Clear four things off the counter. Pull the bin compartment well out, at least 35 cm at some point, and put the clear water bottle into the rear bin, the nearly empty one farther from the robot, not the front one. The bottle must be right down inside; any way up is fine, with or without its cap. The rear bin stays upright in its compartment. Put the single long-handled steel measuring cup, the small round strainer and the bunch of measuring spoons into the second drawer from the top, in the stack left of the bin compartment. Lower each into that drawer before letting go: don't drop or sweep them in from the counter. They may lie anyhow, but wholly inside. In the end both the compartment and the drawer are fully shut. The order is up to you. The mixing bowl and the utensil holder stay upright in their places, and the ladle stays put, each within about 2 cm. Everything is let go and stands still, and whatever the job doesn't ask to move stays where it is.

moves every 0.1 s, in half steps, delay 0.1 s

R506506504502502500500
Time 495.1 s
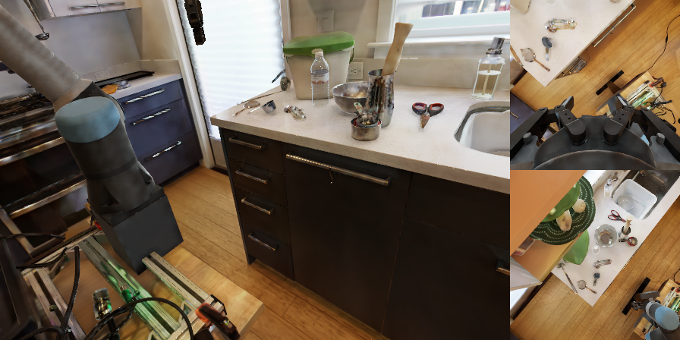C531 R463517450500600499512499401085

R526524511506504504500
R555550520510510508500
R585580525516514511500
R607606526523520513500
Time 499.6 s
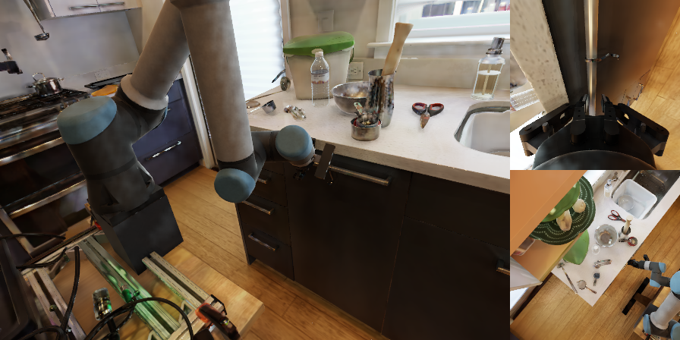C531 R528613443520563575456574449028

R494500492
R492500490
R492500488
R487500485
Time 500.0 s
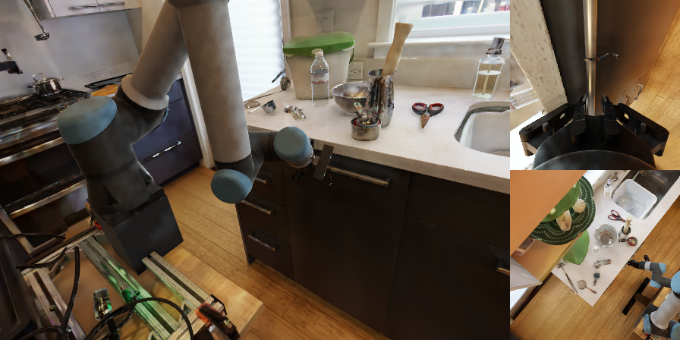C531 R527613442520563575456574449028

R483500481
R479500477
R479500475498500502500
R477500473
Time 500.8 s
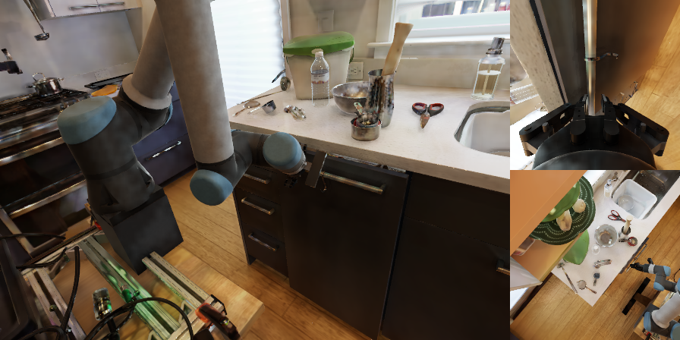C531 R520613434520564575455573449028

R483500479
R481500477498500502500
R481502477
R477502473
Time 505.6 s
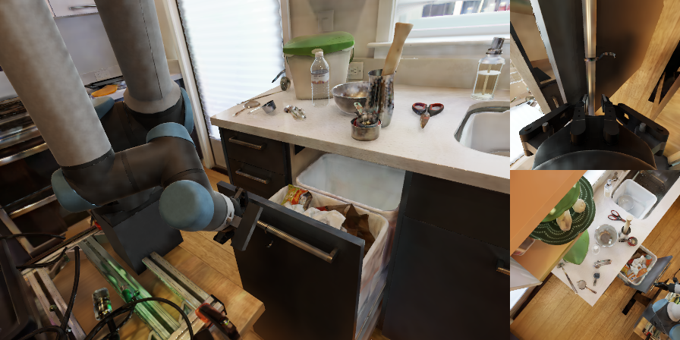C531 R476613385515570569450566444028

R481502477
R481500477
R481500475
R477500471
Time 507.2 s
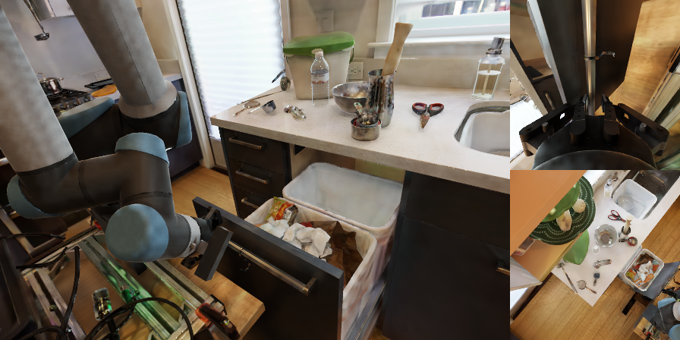C531 R462613368514573567449563442028

R481502475
R483502477
R485500477
R485500477
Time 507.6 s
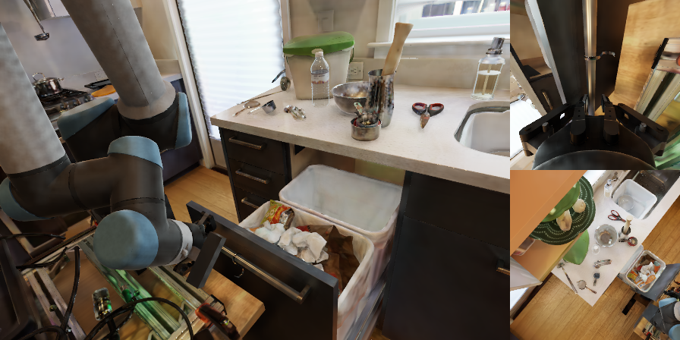C531 R459614365513573567449562441028

R487500479
R493496482
R495492484
R497482480
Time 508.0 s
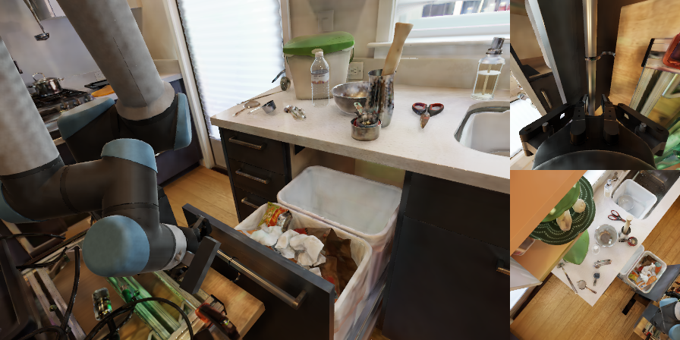C531 R457613363512573567449562441028

R497476476
R499472474
R499482482
R497482484498502500522
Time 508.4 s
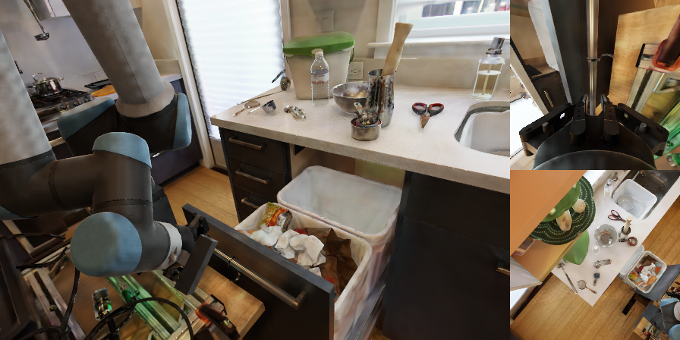C531 R457609359512573567449562441028

R495480482498502500522
R493472476498500500522
R493472476498500500509
R493472478
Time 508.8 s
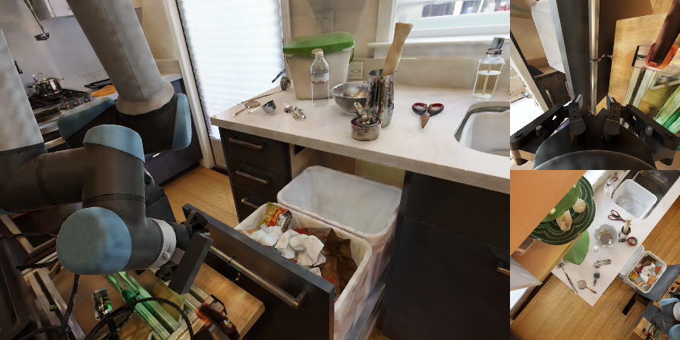C531 R456605357513574566448562441050

R493472478
R495482484
R498492490
hold
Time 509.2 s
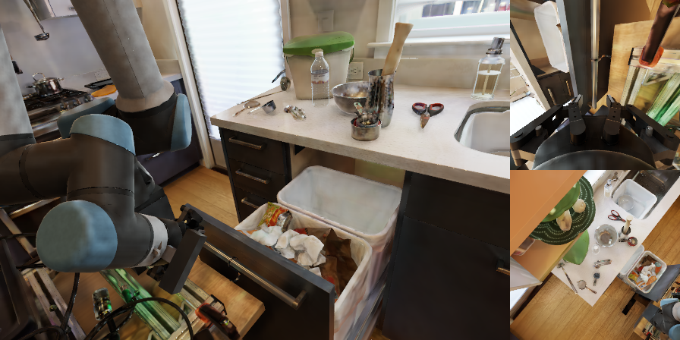C531 R455601354513574566448562441050

hold
R506496496498498500500
R522486493494490496500
R548472492486482493500
R576454497477472487500
R600434508471464481500
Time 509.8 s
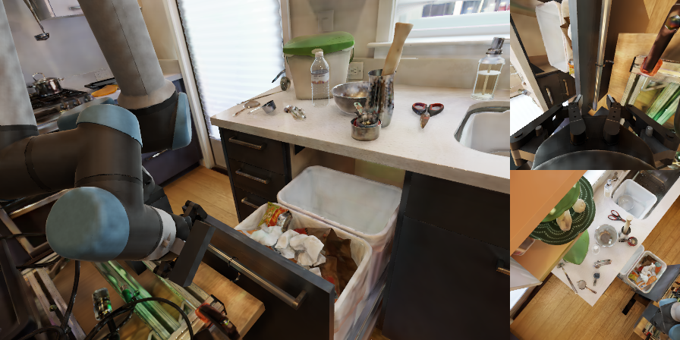C531 R460598353510577563454560434050

R619414527469456475500
R632396553469450469500
R637382582471448465500
R631370611472446461500
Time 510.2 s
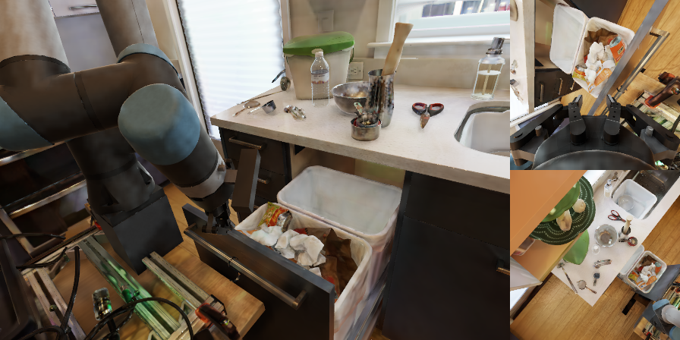C531 R481582359508587549484550415050

R614364635476446461500
R590364648480448461500
R564372652486452463500
R540388638491458468500
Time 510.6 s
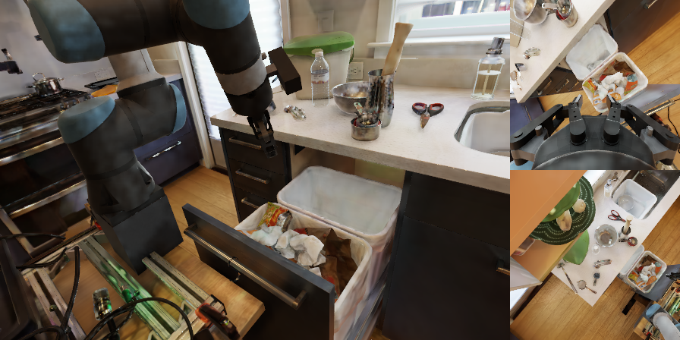C531 R501558382515590540524536410050

R521414613495468476500
R509446572497480484500
R503476534500490492500
R500492510
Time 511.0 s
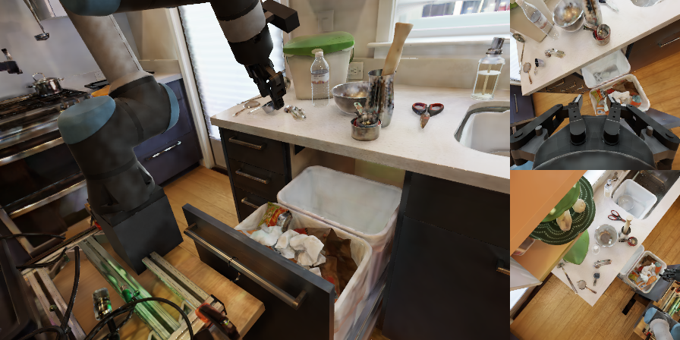C531 R505544400521589540545528415050

hold
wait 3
R506496504
R522484511496496502500
R549470526492490506500
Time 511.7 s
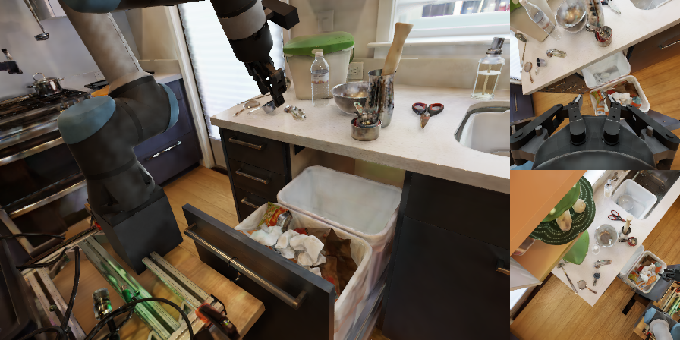C531 R505543401521589540546527416050

R578456547488484508500
R603450572486482507500
R624448603484480505500
R636452639480478503500
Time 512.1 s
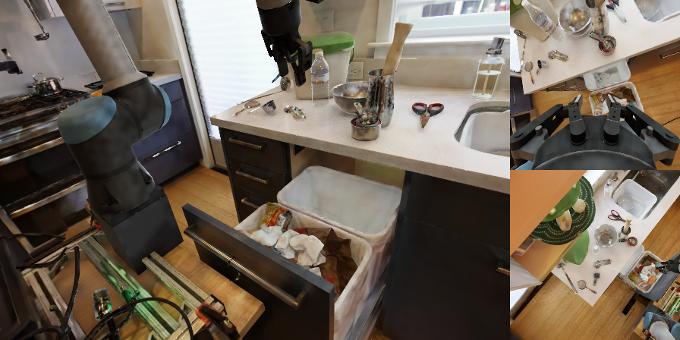C531 R520535411513593535553523418050

R639458680480478503500
R629470719480478499500
R608482752482478495500
R579496773484480491500
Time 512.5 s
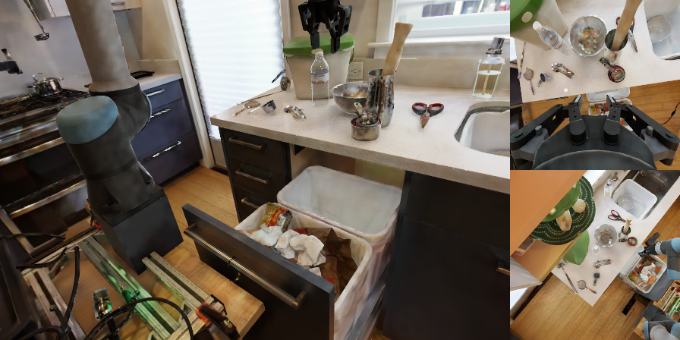C531 R544528444509596525564514424050

R549504778486482491500
R521514763490484490500
R497516728492486490500
R485518679496490492500
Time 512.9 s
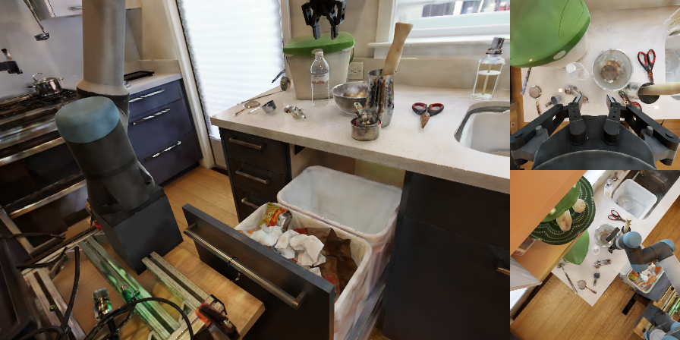C531 R553528493512598518573503432050

R485512613498494496500
R492510550
R498506512
R500506500
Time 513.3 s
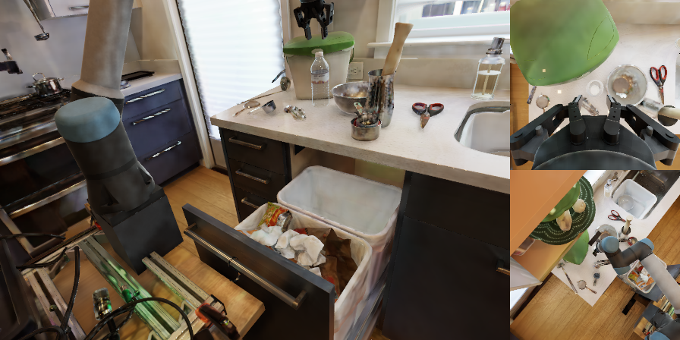C531 R551530512514597517576501434050

R500504500
R500504500
R500504500
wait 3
R506528508
R517574519
R519594523
R511562516
